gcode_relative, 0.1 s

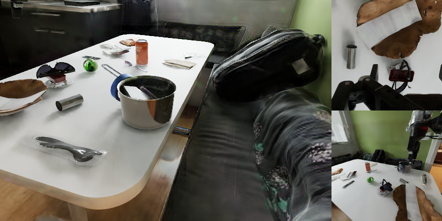R 450 210 284, -8 21 -97, -18 96 22, 88. Camera 272 -507 356, 66 56 -50, 66 -75 4

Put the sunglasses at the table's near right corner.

G91 G1 X7.3 Y7.1 Z-10.0 A-0.8 B-0.3 C-1.1 S88.0
